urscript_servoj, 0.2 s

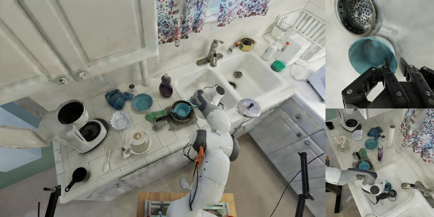R joints -20 65 11 -66 15 139 -129, 788 -126 37, 24 27 -93, -94 -18 -30, 23. Camera 67 134 1205, 51 2 -86, 2 -100 -1
servoj([-0.3507, 1.1364, 0.1838, -1.1537, 0.2539, 2.4196, -2.2555])
rq_move(186)

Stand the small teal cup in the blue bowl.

servoj([-0.3409, 1.1406, 0.1716, -1.1529, 0.2459, 2.4351, -2.2417])
rq_move(255)
